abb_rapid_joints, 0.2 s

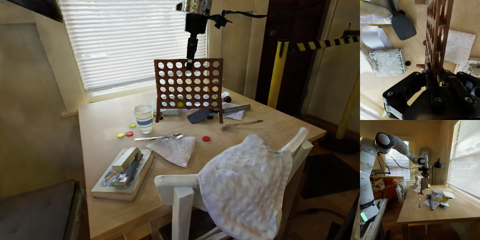R joints 22 20 -9 -97 10 126 -28, 668 190 279, 13 13 -98, -62 78 2, 15. Camera 167 734 441, 64 -61 -47, -71 -70 -6
MoveAbsJ [21.9,20.2,-8.6,-97.0,9.7,126.0,-28.1], vmax, fine, tool0;
g_MoveTo 14.9;

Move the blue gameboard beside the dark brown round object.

MoveAbsJ [22.3,19.9,-9.0,-96.5,8.4,124.9,-27.6], vmax, fine, tool0;
g_MoveTo 0.3;
